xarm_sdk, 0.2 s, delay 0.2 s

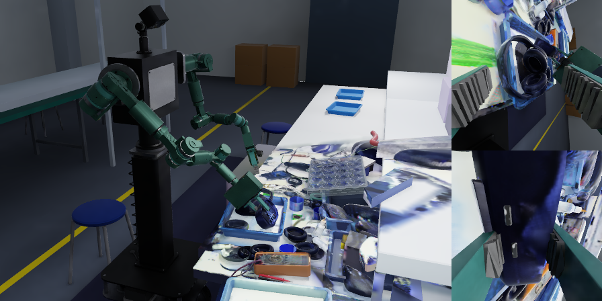R 539 -102 90, 74 3 -67, 67 3 74, 31. L 415 199 154, 45 -74 -50, -3 -57 82, 69. Camera 945 -1676 950, -32 88 -34, 94 34 0
right.set_servo_cartesian([538.8, -101.5, 90.0, 132.0, 0.0, 92.5])
right.set_gripper_position(329)
left.set_servo_cartesian([414.6, 199.3, 153.7, 121.0, -16.0, 21.9])
left.set_gripper_position(738)

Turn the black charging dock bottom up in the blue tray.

right.set_servo_cartesian([536.2, -102.8, 71.3, 124.3, 0.4, 92.9])
right.set_gripper_position(0)
left.set_gripper_position(745)
